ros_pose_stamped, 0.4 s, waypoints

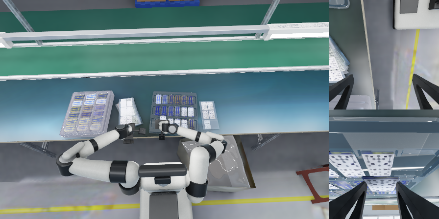R 438 -1 54, 54 -3 -84, 8 100 1, 43. L 300 215 153, -1 -2 -100, -100 1 1, 89. Camera -114 -9 1264, 48 -1 -87, -3 -100 -1
right_pose: {position: {x: 0.4384, y: -0.0007, z: 0.0539}, orientation: {x: 0.039, y: 0.959, z: -0.006, w: 0.280}}
right_gripper: {position: 0.0429}
left_pose: {position: {x: 0.3003, y: 0.2151, z: 0.1527}, orientation: {x: 0.702, y: -0.712, z: 0.004, w: 0.008}}
left_gripper: {position: 0.0890}

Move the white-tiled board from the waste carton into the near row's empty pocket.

right_pose: {position: {x: 0.4360, y: 0.0358, z: 0.0539}, orientation: {x: 0.035, y: 0.958, z: -0.012, w: 0.284}}
right_gripper: {position: 0.0390}
left_pose: {position: {x: 0.3003, y: 0.2152, z: 0.1527}, orientation: {x: 0.702, y: -0.712, z: 0.003, w: 0.008}}
